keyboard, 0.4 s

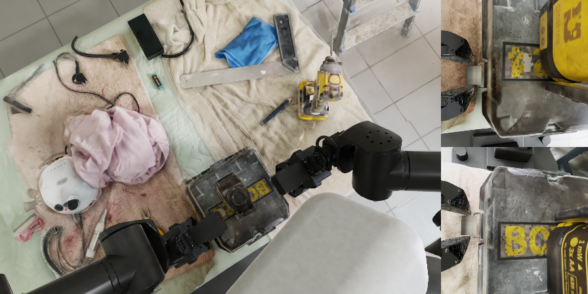R 163 1046 108, -29 94 -16, -50 -1 86, 34. L -51 1049 -19, 27 95 18, 51 1 -86, 34. Camera 1076, 0 98 19, 100 0 0

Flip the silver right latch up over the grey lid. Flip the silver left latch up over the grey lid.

R> r1 i2 l4 z15 L> a1 r1 s1 k2 j4 z15
